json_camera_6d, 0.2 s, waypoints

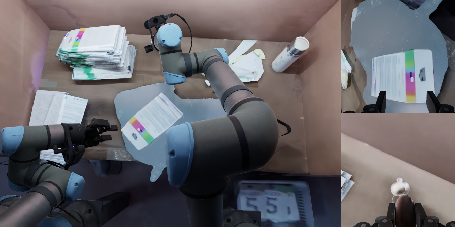R -58 -305 981, -18 -21 96, 92 -39 9, 29. L -214 70 799, 72 1 69, -53 65 54, 56. Camera 922, -2 -26 -97
{"right": {"position": [-0.058, -0.305, 0.981], "rotation": [-0.357, -0.895, -0.268, 0.916, -0.392, 0.089], "gripper": 0.029}, "left": {"position": [-0.214, 0.070, 0.799], "rotation": [0.441, 0.763, -0.473, -0.534, 0.647, 0.545], "gripper": 0.056}}

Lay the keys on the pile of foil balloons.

{"right": {"position": [-0.026, -0.253, 0.956], "rotation": [-0.357, -0.894, -0.270, 0.915, -0.393, 0.089], "gripper": 0.000}, "left": {"position": [-0.214, 0.070, 0.799], "rotation": [0.441, 0.763, -0.474, -0.534, 0.647, 0.544], "gripper": 0.055}}
